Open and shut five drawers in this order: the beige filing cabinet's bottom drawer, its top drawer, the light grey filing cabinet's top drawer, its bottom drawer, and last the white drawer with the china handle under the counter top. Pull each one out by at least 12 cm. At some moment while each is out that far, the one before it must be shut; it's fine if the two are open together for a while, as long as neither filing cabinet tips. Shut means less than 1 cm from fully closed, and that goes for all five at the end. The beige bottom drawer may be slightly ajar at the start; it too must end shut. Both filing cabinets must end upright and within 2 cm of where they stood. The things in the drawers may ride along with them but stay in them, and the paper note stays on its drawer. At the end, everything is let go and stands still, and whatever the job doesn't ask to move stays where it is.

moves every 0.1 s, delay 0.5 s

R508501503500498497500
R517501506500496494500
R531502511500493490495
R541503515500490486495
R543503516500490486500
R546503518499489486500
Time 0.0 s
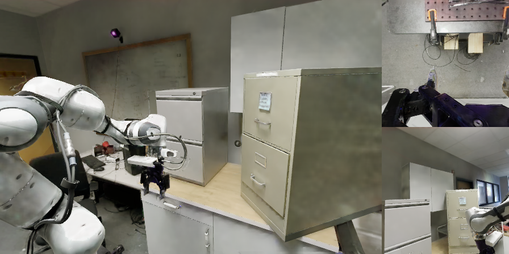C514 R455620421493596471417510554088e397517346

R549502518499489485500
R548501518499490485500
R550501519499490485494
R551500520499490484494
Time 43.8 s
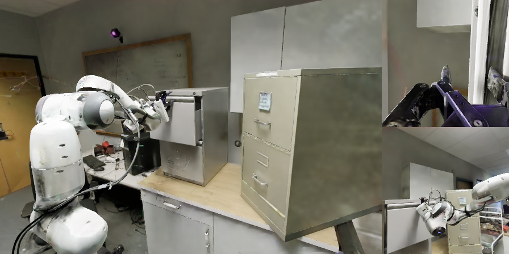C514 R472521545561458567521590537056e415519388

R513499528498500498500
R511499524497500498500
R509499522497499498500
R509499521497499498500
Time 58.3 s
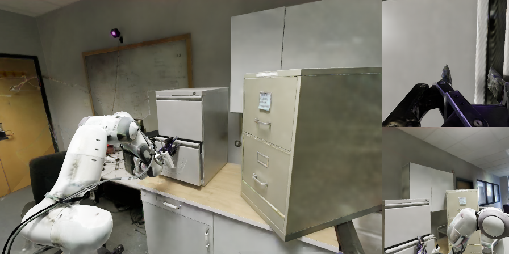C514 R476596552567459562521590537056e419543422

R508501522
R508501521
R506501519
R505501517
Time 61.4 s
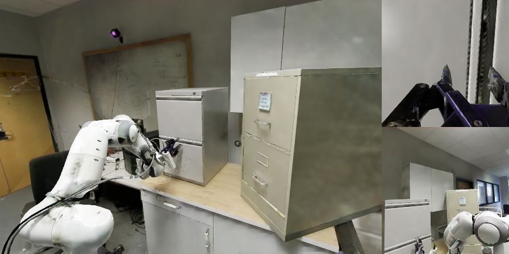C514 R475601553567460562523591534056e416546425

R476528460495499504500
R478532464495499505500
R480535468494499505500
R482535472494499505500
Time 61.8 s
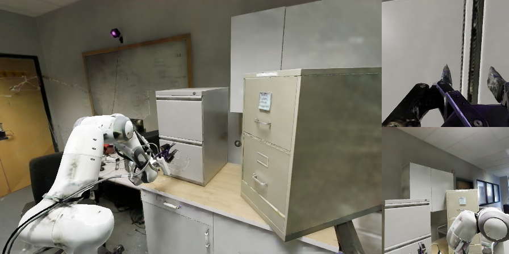C514 R469608543569464563521593530056e414542422

R484538475493499505500
R485542478492499506500
R486544481492499507500
R486546482491499507494
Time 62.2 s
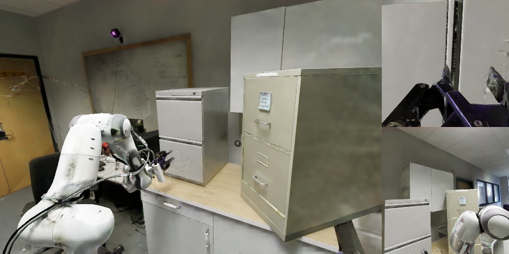C514 R464619535570472565516596523056e412540420

R485548482491499507494
R486546483491499507500
R486547482491499507500
R486548482491500507500
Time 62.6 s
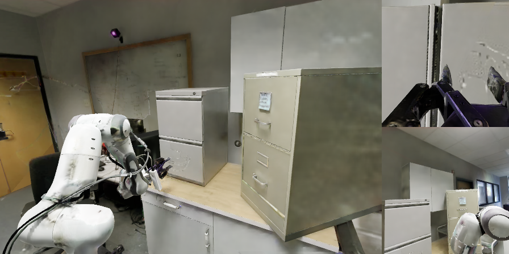C514 R461630529572481567512598515056e412541421

R487546483491500506500
R487547483491500506500
R487548483490500506500
R488547483490500506500
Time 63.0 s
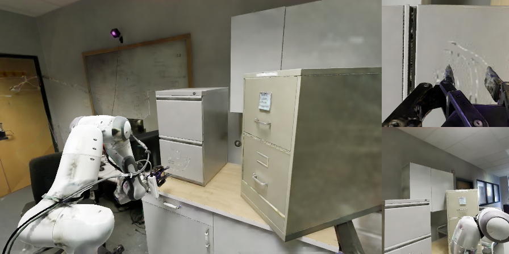C514 R458644526572493569506600505050e411543423

R488547484490500506495
R488548484490500506495
R489547485490500506500
R489548486489500506500
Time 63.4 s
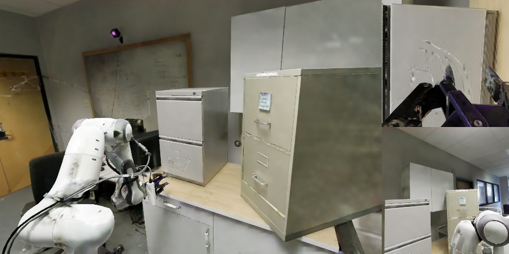C514 R455657522573503568500600496050e411546426

R490549487489501507500
R491548488490501506500
R491549489490501506500
R491551490489501506500
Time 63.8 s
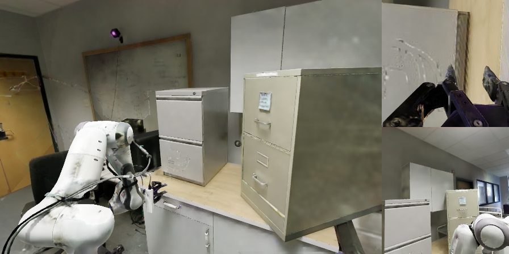C514 R452671517572514568494599486044e411550428

R491549491489501506500
R497548502490501506500
R502547511491501506500
R505540515492501505500
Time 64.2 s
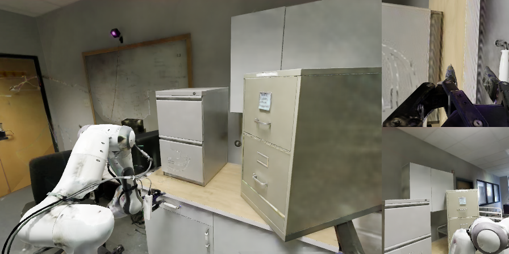C514 R450684513571525566488596477044e412554431

R508531520495501503500
R509523521496500502500
R507518521497500502500
R506515519
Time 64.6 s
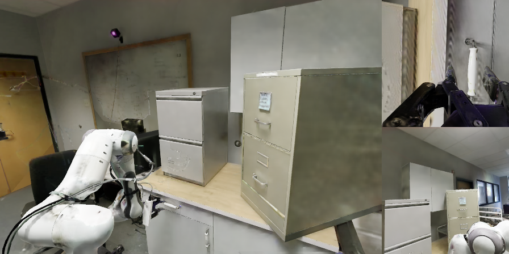C514 R449697513570535563483593467044e414561434

R505513516
R503511510
R502510507
R501509506
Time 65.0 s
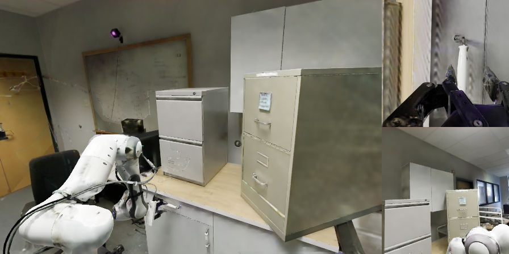C514 R452703519570539561480591464044e417567437

R501509507
R502508507
R503508507
R502508505
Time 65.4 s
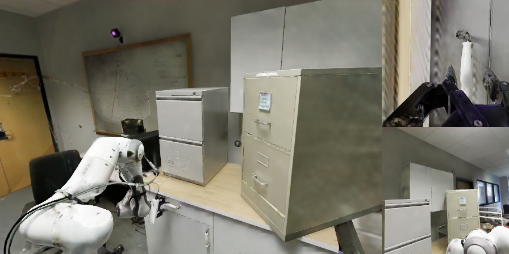C514 R454704523570539560480591464044e418570438

R501508503
R500508500
R499507499
R498506498
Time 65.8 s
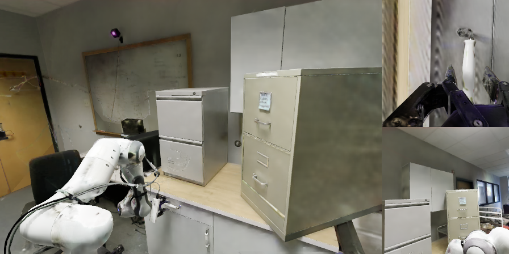C514 R455705526569539560480591464044e419571438

R498506498
R499505499
R499503500
R498502501
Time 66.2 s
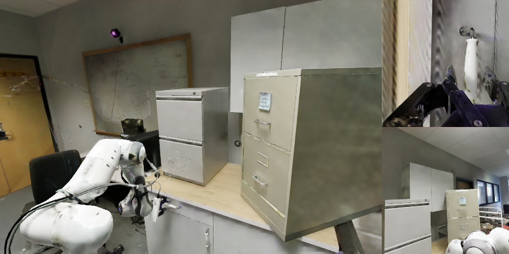C514 R455705527570539560480591464044e419572438

R498501501
hold
hold
hold
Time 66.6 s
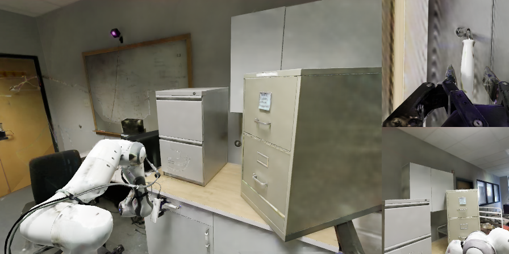C514 R455707526569540560479590463044e420572439

hold
hold
hold
R504500502
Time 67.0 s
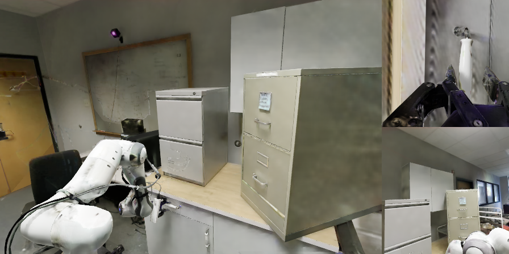C514 R455707526569541560479590462045e420573439

R507501505
R509502507
R510504508
R507504506500500500460
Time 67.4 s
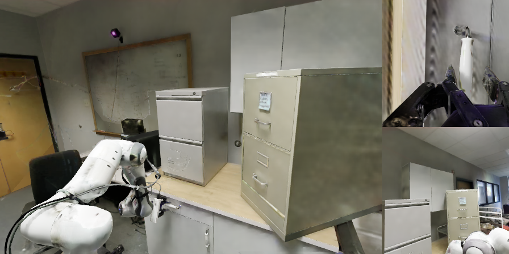C514 R455707526569541560479590462045e420573439

R504503504500500500460
R501503502500500500460
R500502502500499500469
R500501501500499500479
R500499502500500500489
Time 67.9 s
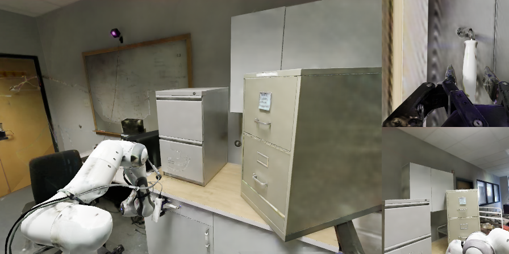C514 R458707528569540560479591463042e421574439

R500499502500500500488
R500499502500500500488
R500499502
R500499502
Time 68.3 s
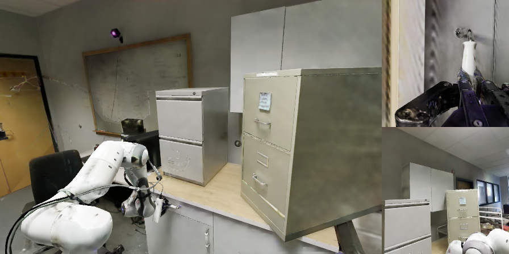C514 R458708528569541560479590463012e422575439

R500499502
R500499502
R495499493
R490499484
R483499472
R476499459
R470499448
R466499442
R465499439
R465499438
R464499437
R464499437
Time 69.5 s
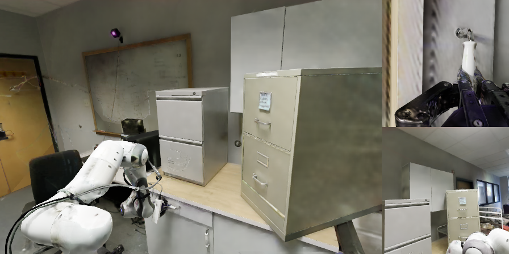C514 R456708524569540560479591463012e421573439

R466499439
R467499442
R471499448
R474498454
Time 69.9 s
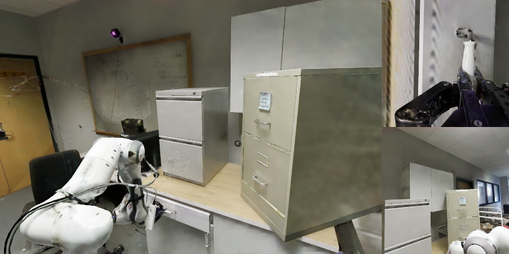C514 R449708513569539561480591464012e418569438

R486498474
R496498492
R506498509
R513498522
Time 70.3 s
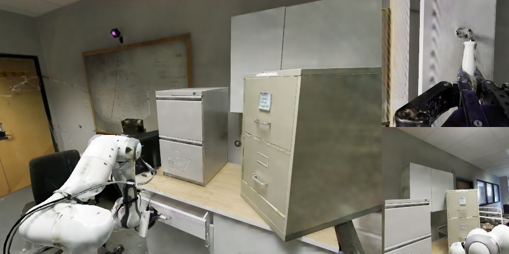C514 R443708501569539561480591464012e415566437

R520499534
R525499543
R527498548
R528498551
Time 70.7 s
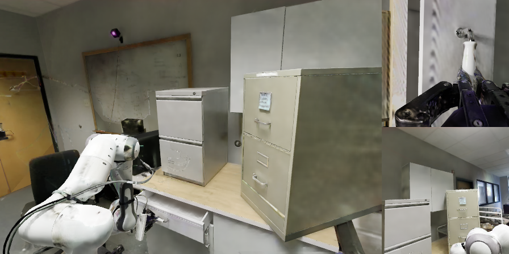C514 R441708498569540561480591463012e414566437

R528499550
R527499549
R523499542
R520499536
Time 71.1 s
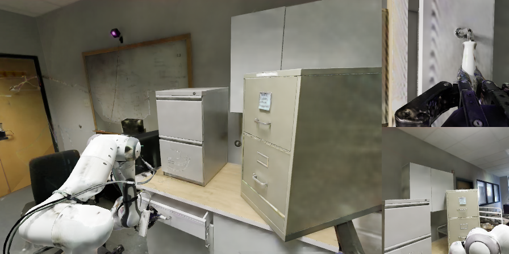C514 R446708506569541560478590462012e416567437

R515499528
R511499522
R508499517
R507499513
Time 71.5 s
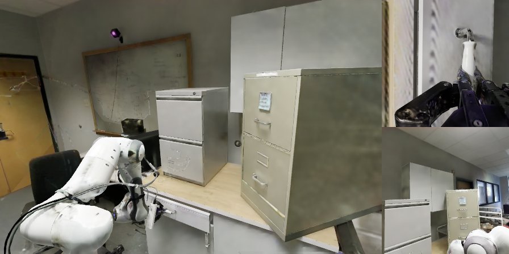C514 R452708519569542559478590462012e419570438

R506499512
R505499511
R505499511
R505499510
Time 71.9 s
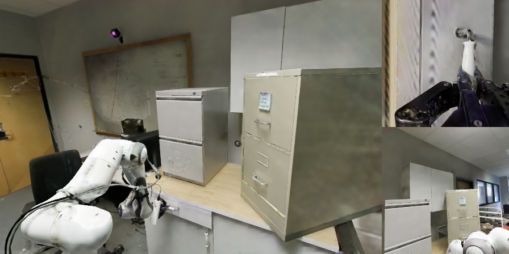C514 R456708524569541559478590462012e421573438

R505499510
R505499510
R505499511
R505499511
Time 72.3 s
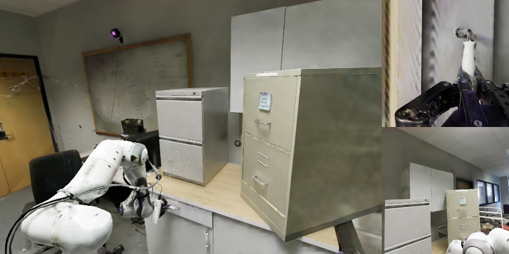C514 R457708526569541559478590463012e421574439

R505499511
R505499511
R505499511
R506499511
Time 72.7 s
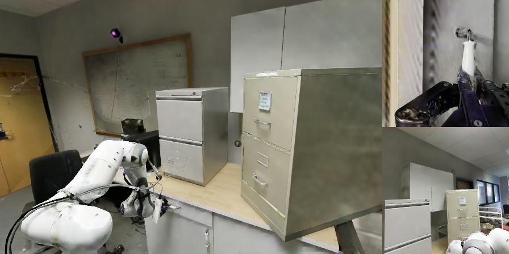C514 R457708527569541559478590463012e422574439

R507499513
R508499515
R506499512
R504499509
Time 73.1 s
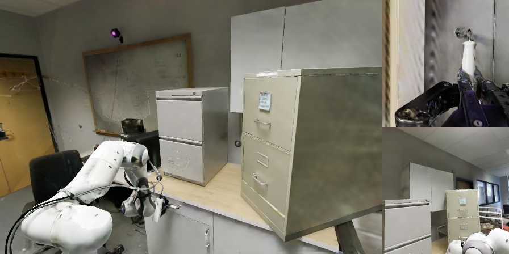C514 R458708528569541559478590463012e422575439

R503499506
R501499504
R500499501
R498499498
R498499497
R498499497500499499528
R498499497500499499528
R498499497500499499528
R498499497500500499518
R499498497501500499509
R499498497
R499498497
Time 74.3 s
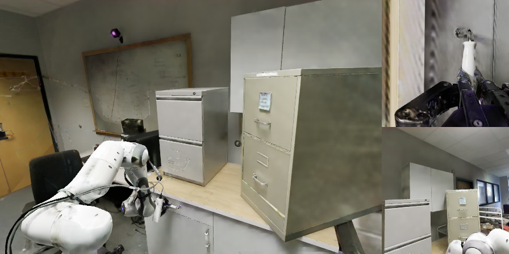C514 R458708528569541560478590462022e422575439

R499497498
R499497498
R500497499
R501497499
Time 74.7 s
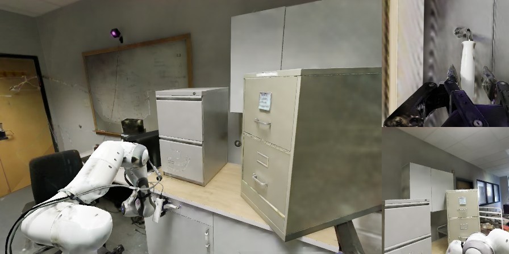C514 R458709528569541560479590462041e422575439

R501497499
R501498499
R500498499
hold
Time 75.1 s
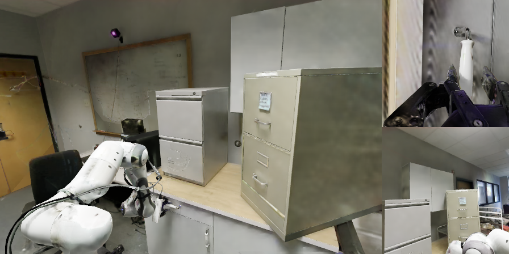C514 R457709528569541560480590462041e421575439

hold
hold
hold
hold
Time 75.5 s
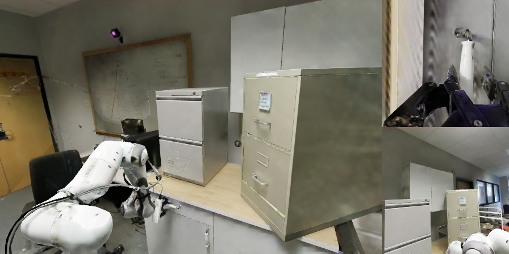C514 R457708528569540560479591463041e421575439

hold
hold
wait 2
R496498493
R492496486
